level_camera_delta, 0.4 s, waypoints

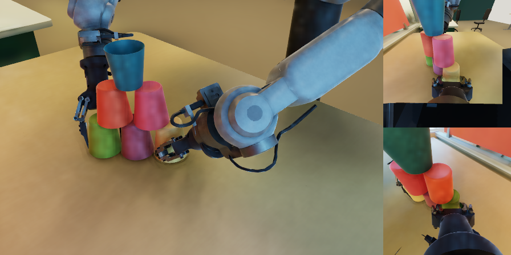R -198 480 624, 12 80 -59, -97 -2 -23, 73. L -49 479 606, -48 65 59, 76 -1 64, 73. Camera 496, 0 58 82, 100 0 0

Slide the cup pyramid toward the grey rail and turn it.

R505500500500502498484 L491499491499503501484
